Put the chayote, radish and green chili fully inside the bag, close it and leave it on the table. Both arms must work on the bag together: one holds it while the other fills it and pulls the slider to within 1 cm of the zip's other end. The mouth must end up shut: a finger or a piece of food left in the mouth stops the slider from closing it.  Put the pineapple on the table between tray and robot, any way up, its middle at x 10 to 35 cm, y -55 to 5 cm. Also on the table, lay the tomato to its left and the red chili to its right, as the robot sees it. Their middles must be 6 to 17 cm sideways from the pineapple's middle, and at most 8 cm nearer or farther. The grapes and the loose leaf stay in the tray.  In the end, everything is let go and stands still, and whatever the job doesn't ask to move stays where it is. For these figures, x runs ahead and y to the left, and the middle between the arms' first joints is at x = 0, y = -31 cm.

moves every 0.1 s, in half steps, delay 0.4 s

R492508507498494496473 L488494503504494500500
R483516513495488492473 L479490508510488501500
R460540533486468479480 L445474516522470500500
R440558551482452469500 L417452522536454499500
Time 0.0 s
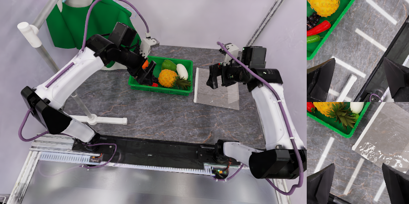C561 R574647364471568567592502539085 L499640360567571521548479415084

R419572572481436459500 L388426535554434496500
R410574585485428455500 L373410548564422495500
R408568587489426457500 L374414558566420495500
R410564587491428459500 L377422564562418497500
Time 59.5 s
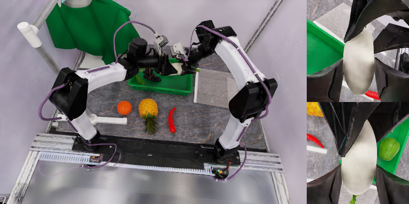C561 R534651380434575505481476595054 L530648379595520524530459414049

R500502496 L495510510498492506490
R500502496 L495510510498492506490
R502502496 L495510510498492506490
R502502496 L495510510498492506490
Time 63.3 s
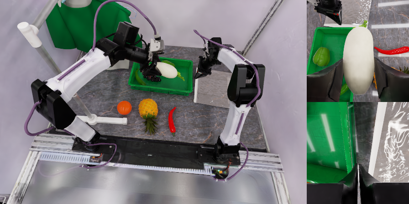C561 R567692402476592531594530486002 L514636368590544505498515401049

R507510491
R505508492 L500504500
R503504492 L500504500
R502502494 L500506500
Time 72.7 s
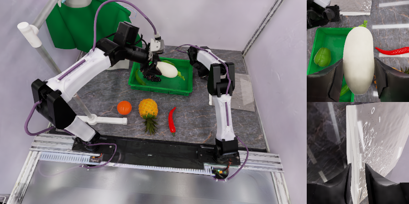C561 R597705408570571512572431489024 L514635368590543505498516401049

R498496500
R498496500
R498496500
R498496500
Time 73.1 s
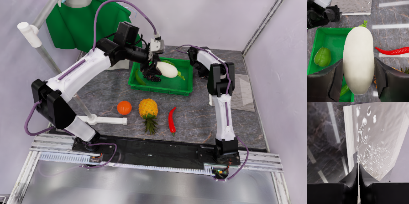C561 R597705408570571512572431490001 L514635368590543505498516401049

R500482500501500508499
R504468500501500514499
R510440497502498526499
R512410497505498538499
R505384488508496546499
R498370474510494551499
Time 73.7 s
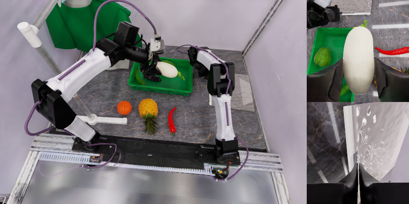C561 R597705408570571512572431490002 L514635368590543505498516401049

R480380451508492554499 L512500495
R468400428504490556499 L525500492500500502490
R459422411500490556499 L557500484502500506490
R455436405500490556499 L586496475502500506490
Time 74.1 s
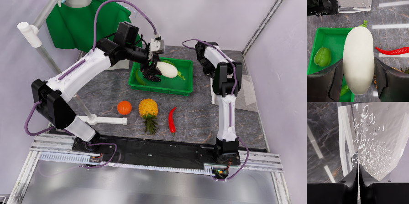C561 R601697407560579511580441488002 L514635368590543505498516401049

R453440405502490554499 L608488476506498506490
R451438406504490554499 L613472483510496503490
R451434407504490554499 L614462489514494501490
R451434407504490556499 L614460493514492499490
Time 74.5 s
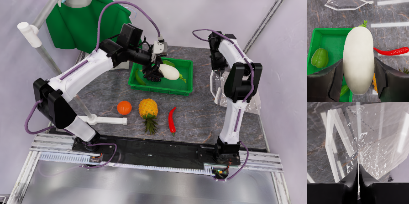C561 R600682397541590514591460488002 L518638365589546503495515401049

R451440411504490554499 L602466492510492501490
R451446413502490550499 L590472493508492501490
R453458431501490542499 L562474497506490502490
R458470449501490534499 L540478501506492500490
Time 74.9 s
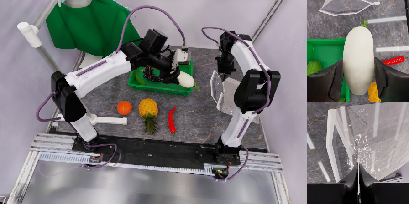C561 R597673383521596516597480488002 L536639359586552500490516402049

R463484467500490526499 L518476505504492498490
R470492478500492520499 L511474507504494496490
R475494486501494516499 L509472507504494494490
R479490490503494512499 L509472507504496494490
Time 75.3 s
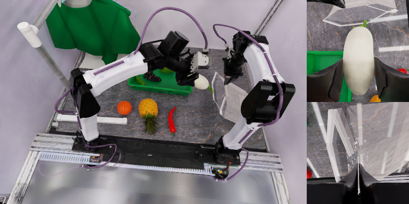C561 R594665372505598518599497489002 L549639356584554502490519402049

R481490491503496512499 L508472505504496494490
R481488493503496512499 L508472505504496494490
R483490493503496510499 L508474503504498494490
R490494495502496506499 L506484502
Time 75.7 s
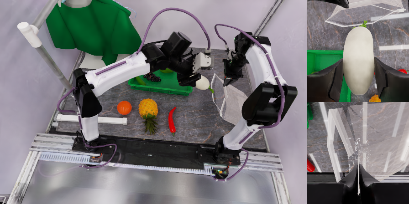C561 R592665370499599517600502491002 L550639356583555503491519402049

R494498496 L504492502
hold
hold
hold
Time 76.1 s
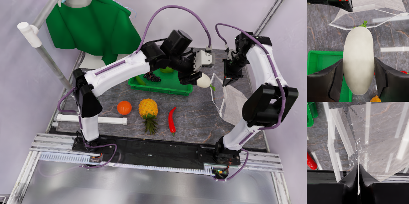C561 R591664369495598518599506492002 L551636357584554505493521402049

hold
hold
hold
hold
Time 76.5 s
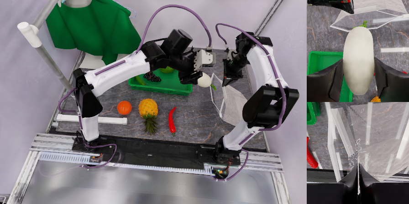C561 R590664368494598519599508493002 L551636357585553505493521402049

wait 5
L508510501
L514520501
L522532502
L528544500
L530556498
L530564498
L530566498496496504490
L530560498
L532560496
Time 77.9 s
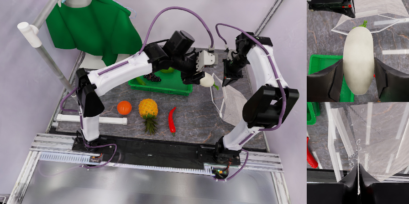C561 R590664368494598519599508493002 L555637357586551505493522403049

L534562495
L536568495
L538572493
L538574493
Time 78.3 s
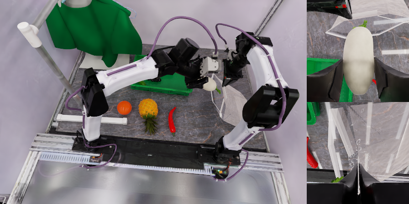C561 R590664368494598519599508493002 L560644357585552505493522403049

L540572493
L540568493
L540564495
L542560497500498502490
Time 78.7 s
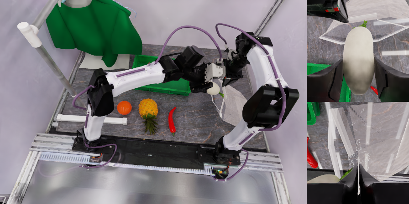C561 R590664368494598519599508493002 L566651356585552505493521403049

L544552499
L546542500504500498490
L548532500506500496490
L548528500512504495490
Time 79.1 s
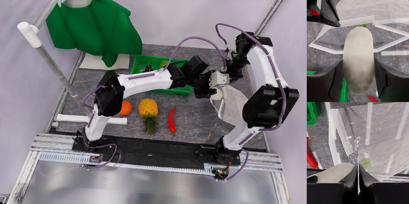C561 R590664368494598519599508493002 L573661354585553505493521402049

L546530500518506497490
L540530503526512498490
L533528506534516499490
L525520508532516500490
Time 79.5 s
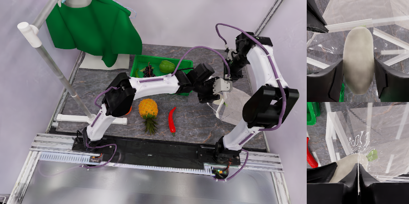C561 R590664369494598519599508493002 L579670353584554504492521403049

L519514509530516500490
L512506505522512500490
L508502503516508499490
L504500502510504499490
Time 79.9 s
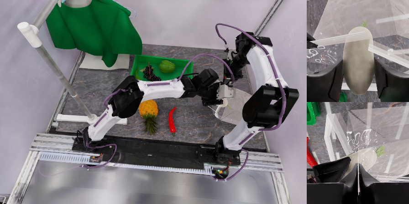C561 R590664369494598519600508493002 L585676353584554505487529405049

L502500502508502499490
L502502500506502502490
hold
hold
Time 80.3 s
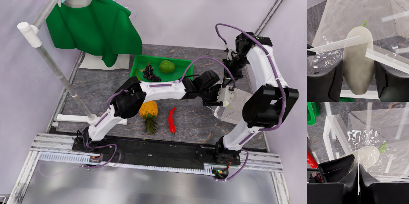C561 R590664369494598519600507494002 L587677354585553505482537409049

L500504500
L500504498
L500504498
hold
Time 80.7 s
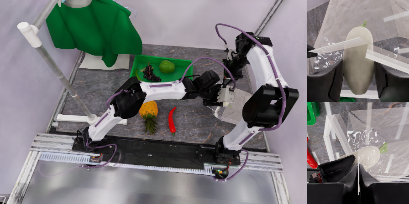C561 R590664369494598519600507493002 L587676354585553506482539410049

hold
hold
hold
hold
